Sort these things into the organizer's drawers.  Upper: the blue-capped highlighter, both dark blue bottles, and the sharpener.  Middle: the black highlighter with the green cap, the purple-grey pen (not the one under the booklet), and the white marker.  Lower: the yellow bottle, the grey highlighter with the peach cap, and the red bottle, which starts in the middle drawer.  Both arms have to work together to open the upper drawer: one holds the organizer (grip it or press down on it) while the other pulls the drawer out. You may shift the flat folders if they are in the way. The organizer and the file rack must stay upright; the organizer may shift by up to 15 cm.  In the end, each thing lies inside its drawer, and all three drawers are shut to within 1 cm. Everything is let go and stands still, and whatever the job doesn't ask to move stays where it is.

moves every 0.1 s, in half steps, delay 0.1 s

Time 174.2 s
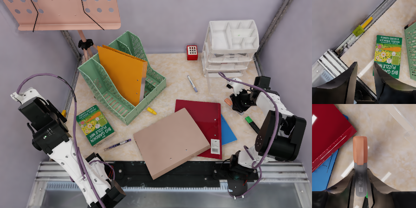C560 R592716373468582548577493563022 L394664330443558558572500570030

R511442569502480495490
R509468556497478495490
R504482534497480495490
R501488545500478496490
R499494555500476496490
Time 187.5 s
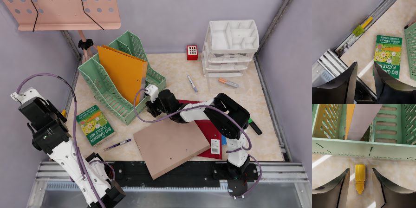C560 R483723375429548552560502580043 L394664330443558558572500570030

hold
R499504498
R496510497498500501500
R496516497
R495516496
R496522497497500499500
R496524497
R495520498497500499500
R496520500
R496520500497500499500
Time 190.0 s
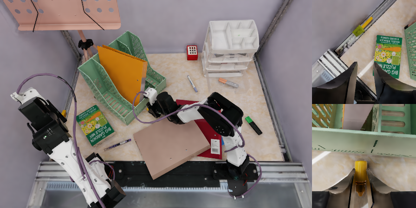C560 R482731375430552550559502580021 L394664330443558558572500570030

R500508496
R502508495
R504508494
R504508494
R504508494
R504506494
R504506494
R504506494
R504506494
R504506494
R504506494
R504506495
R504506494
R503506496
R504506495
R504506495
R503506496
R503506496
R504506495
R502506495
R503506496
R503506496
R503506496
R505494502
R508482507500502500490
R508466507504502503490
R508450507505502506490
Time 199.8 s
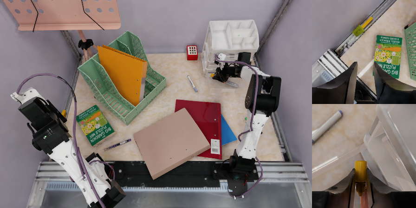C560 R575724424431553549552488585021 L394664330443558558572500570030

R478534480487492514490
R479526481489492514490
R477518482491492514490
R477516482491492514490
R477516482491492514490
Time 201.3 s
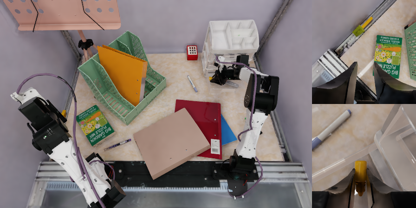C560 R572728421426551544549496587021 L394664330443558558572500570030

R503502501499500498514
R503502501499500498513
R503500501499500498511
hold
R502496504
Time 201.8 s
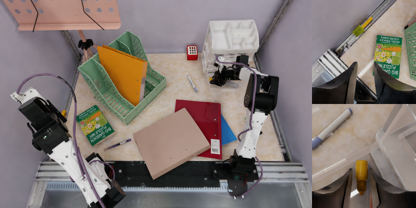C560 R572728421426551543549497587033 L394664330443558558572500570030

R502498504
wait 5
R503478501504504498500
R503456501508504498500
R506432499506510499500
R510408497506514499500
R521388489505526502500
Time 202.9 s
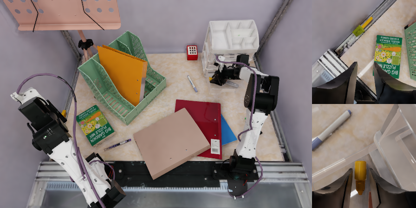C560 R572726422426551544549496587033 L394664330443558558572500570030

R528382481502536504500
R543400469502546508500
R560420467505556509500
R571444468512560510505
R575456475516562510505
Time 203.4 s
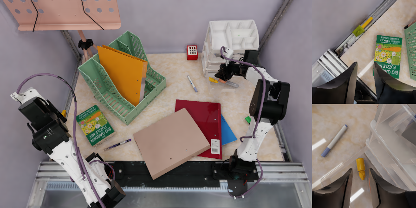C560 R576709417435548559565496576033 L394664330443558558572500570030

R570464484522562509508
R566466493526562507500
R550466501523548506500
R541468506526548507500
R538470508529550508500
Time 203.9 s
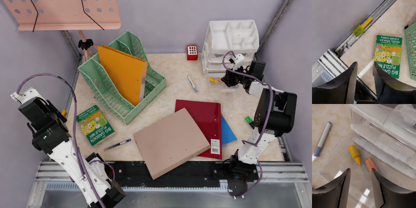C560 R585709412453543578585496553041 L394664330443558558572500570030

R538480499530556509505
R534478500530554509505
R530464507530546507500
R523456510535546507500
R521456510538550508500
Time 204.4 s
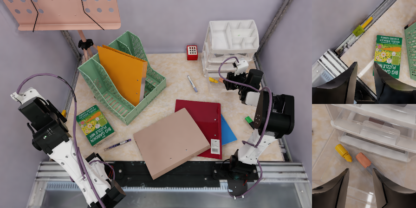C560 R590713411474535590596497529046 L394664330443558558572500570030

R518468504536554509500
R519474502534556509500
R521474502530548509500
R522480500522538509500
R523482497517526507500
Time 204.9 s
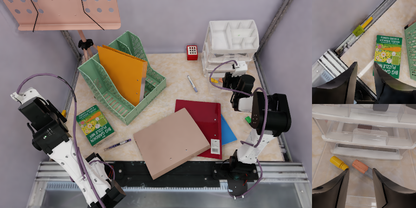C560 R591711412495523597600497506046 L394664330443558558572500570030

R518484495513518504500
R512490492511512503500
R508496489506510504500
R504496491505508502500
R501494497505504502500
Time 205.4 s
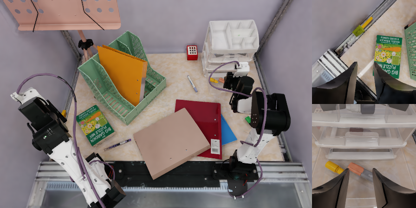C560 R593710412503519598600499498046 L394664330443558558572500570030

R498490501
R498492501
hold
hold
hold
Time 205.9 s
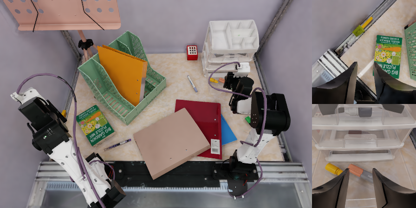C560 R593709412504516599600500496046 L394664330443558558572500570030

hold
R498508517
R499514537
R497514555
R500498570505498497500
R503478571510498497500
R504474552508498498500
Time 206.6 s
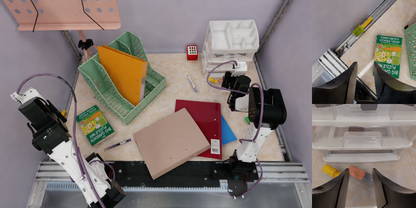C560 R592713417503518598600500497046 L394664330443558558572500570030

R504478543508500498500
R502480539506498499500
R503484541506498499500
R502484539506498499500
R500482536506498499500
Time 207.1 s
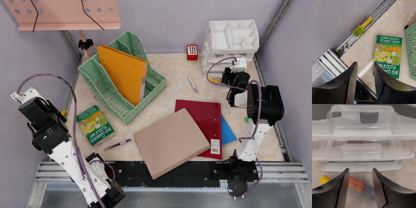C560 R593713423503516599600500497046 L394664330443558558572500570030

R500482536506498499500
R500480536506498499500
R500480534506498499500
R500482527
R500482522
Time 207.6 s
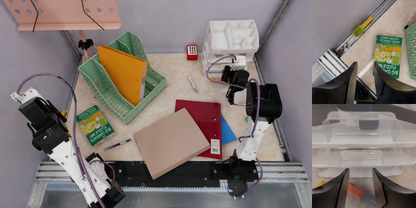C560 R593713426503515599600500497046 L394664330443558558572500570030

R498484519
R498482519
R498482519
R500482518
R499486516
R499494507
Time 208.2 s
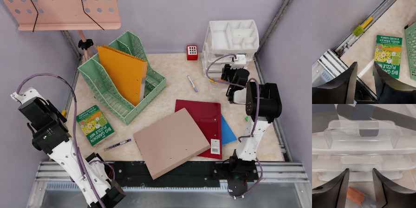C560 R593711428503513599600500497046 L394664330443558558572500570030

R498504501
hold
hold
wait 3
R503508501499500498509
R506516504497502499509
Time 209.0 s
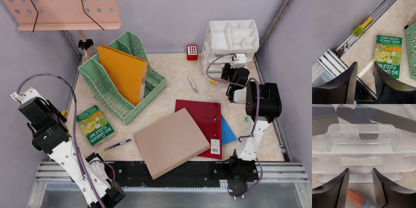C560 R593711429503513599600500497047 L394664330443558558572500570030

R505512506497502499511
R505506509500500500505
R503500505
R502500504
R501500502
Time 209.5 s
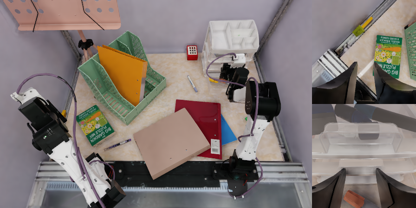C560 R594712430503513599600500497058 L394664330443558558572500570030

R502500504
R502500504502500499521
R501500502502500499521
R501500502502500499517
R501500502502500499517
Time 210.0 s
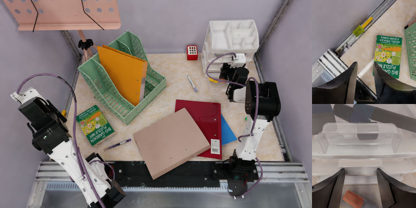C560 R594712430503514599600500497061 L394664330443558558572500570030

R501500502502500499517
R504498491502500499517
R507500478502502499517
R507500453502502499517
R507500427502502499517
R504500403500500500517
R501500394496500500517
R501500396496500500517
R500500403497498499517
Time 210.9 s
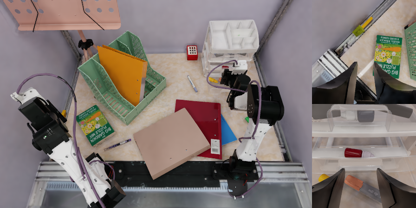C560 R594712419504512599600500496062 L394664330443558558572500570030

R500500421497498499517
R501498432500498500517
R500498439500498500517
R499498442500498500517
R499498446497498499517
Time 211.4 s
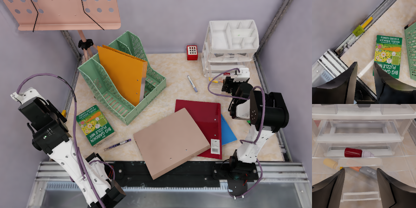C560 R594712408504512599600500496062 L394664330443558558572500570030

R499498454497498499517
R500498457497498499517
R499498458500498500517
R499498458500498500517
R499498458500498500517
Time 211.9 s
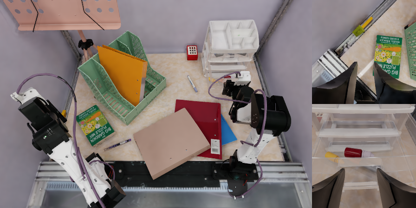C560 R593712403504513599600500496062 L394664330443558558572500570030

R500498464500498500517
R501498470500498500517
R501498475500498500517
R499498476500498500517
R500498478500498500517
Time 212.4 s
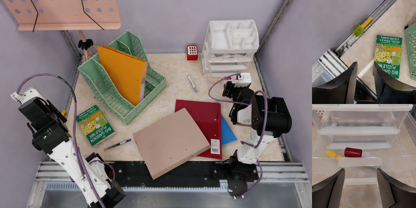C560 R593712401504513599600500496062 L394664330443558558572500570030

R499498480500498500487
R499498489500498500487
R500498496500498500487
R504496500
R507496501
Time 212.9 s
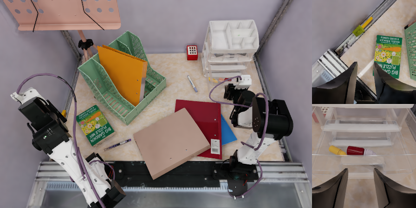C560 R593712398502513599600500498050 L394664330443558558572500570030

R500500500500500500500
R500500500
hold
hold
hold
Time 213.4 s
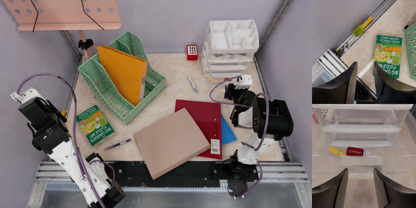C560 R593712398502513599600500498050 L394664330443558558572500570030

hold
R501502488
R501502475
R476502458496494497500
R451500449495486494500
R450498460496484493500
R432504465493476490500
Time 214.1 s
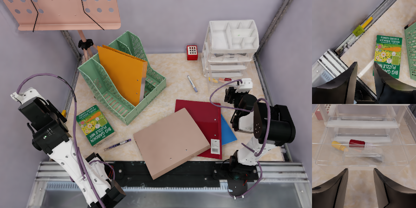C560 R591710392500513599600499500050 L394664330443558558572500570030

R424514465487472489500
R408522457484468486500
R400520455484464486500
R400524455484464486500
R405532455481466485500
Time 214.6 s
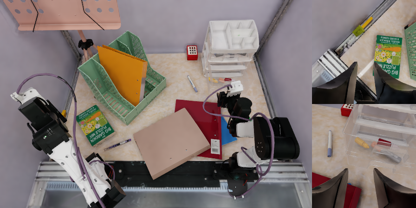C560 R576708386484514598598492517050 L394664330443558558572500570030

R405534455481466485500
R407534456480466483500
R407532456480466483500
R408532457480468483500
R409530459480468483500
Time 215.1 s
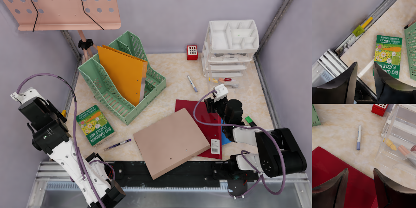C560 R558709378463522591591486540050 L394664330443558558572500570030

R411524463482470482500
R440514479488480486500
R440500488493482486495
R435496491493482486495
R415492483493476486500
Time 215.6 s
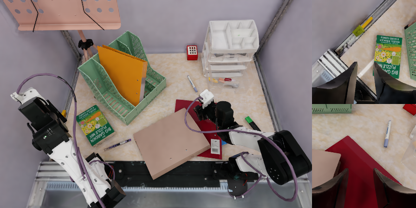C560 R543713370449533579580484558047 L394664330443558558572500570030

R434492489496482488500
R437498487494482488500
R435504486492482484500
R414502481491476482500
R431502488493482486500
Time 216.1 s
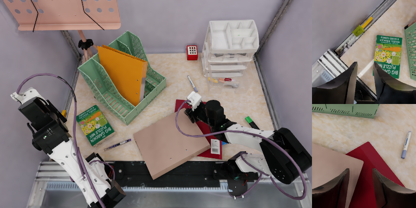C560 R530711365438538569568481571045 L394664330443558558572500570030

R436508486492482484495
R434512482491482482495
R413508475493476481500
R427506481494480485500
R432508481494482485500
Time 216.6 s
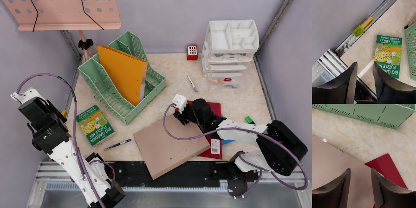C560 R515711360431545556554480582041 L394664330443558558572500570030

R432510481492480484500
R412506473491474482500
R428504479494480485500
R429508476494480483500
R428514470491478482500
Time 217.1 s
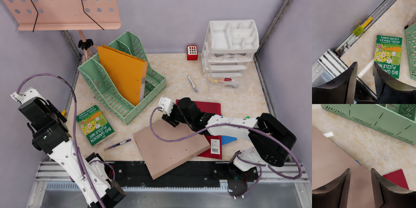C560 R503711355427551545541479589041 L394664330443558558572500570030

R412514464490472480500
R428512470493478486500
R429514467492476484494
R426518462492474484494
R408516457489468483495
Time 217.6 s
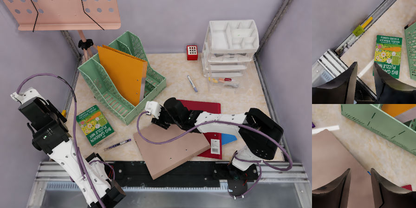C560 R491712351426558534527480594037 L394664330443558558572500570030

R425514460491472487500
R428518456490472485500
R429522453489470483500
R410522447491466482500
R429522453492472484500
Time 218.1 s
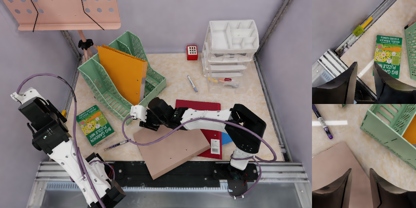C560 R476713345426564520511482598035 L394664330443558558572500570030

R433526449492470484500
R435528448489470483500
R418530446489466483500
R436528450490472485500
R440534445492470484500
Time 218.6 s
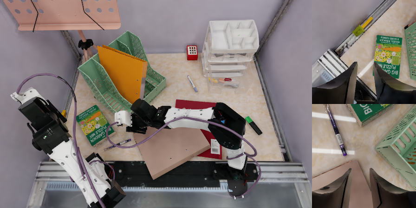C560 R462714339428569506494485599035 L394664330443558558572500570030

R444538443491468482500
R434536446492468484500
R440538445490470485500
R459544447489474483500
R472544454490478485500
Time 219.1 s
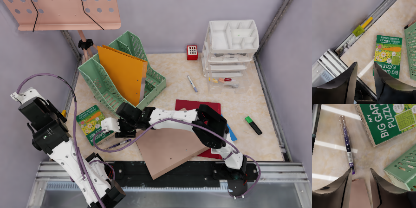C560 R451718333432573493478488597035 L394664330443558558572500570030

R475542461491482487500
R481540463492484488500
R482534464492486488500
R483530466493486490500
R481528467494486492500
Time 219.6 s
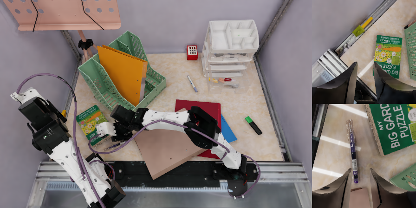C560 R447722330436575487471492595035 L394664330443558558572500570030

R481530467494486492500
R483532466494488492500
R486528469494490492500
R492524471494490492500
R493520474495492494500
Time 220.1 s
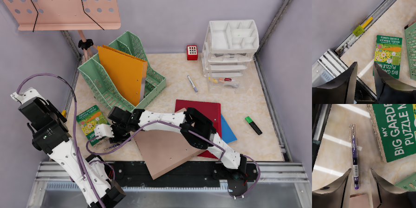C560 R445724329438576484468493594035 L394664330443558558572500570030

R493516477495492496500
R494518476495494496500
R494518476495494494500
R495518478497494495500
R497512486497496495500
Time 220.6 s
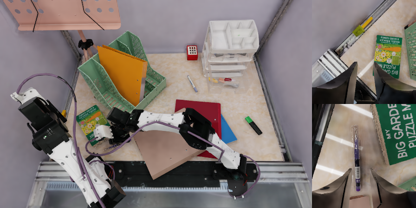C560 R444725327439577482466495594035 L394664330443558558572500570030

R501506493
hold
R500496504
R500498504
R500498504
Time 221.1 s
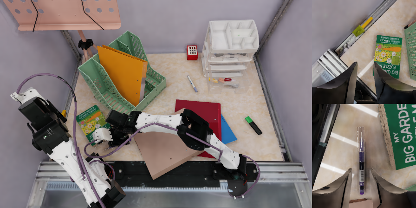C560 R444727325441578480464497593035 L394664330443558558572500570030

R500498504
R500498504
R500498504
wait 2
R499504503
R497510504
R496512502
R496518502
R496524502499500498500
R497524504
R497526504
R495522503
R495516503
R493518504500500500500
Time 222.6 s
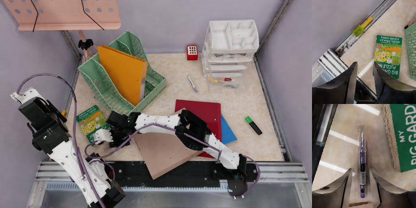C560 R444730325442579479464498593035 L394664330443558558572500570030

R496522505
R496522505
R497516504
R500500500
hold
